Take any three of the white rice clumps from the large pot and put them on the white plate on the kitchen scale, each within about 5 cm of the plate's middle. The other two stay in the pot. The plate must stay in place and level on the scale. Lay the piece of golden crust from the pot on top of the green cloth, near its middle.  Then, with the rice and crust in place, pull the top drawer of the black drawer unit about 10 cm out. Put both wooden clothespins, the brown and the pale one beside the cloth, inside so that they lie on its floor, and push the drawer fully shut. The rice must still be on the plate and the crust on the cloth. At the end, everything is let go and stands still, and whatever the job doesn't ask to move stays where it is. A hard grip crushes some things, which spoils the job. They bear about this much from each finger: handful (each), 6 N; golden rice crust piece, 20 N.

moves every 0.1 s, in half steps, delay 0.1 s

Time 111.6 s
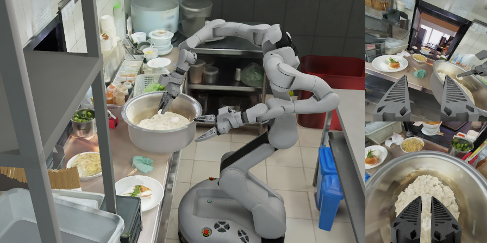C532 R468827797459589481458499591031e552747877 L513810723408537511497466594119e677768721 E500539

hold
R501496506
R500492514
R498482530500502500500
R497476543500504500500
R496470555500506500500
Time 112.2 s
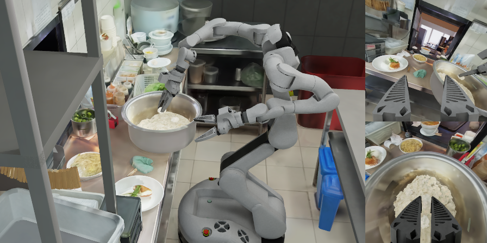C532 R468825802459589482459499591031e553746879 L513810723408537511497466594119e677768722 E500539

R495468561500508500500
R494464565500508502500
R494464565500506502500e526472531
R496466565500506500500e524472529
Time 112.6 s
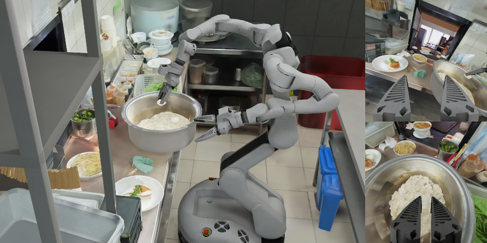C532 R466818813457589484463499593031e557742885 L513810723408537511497466594119e677768721 E500539

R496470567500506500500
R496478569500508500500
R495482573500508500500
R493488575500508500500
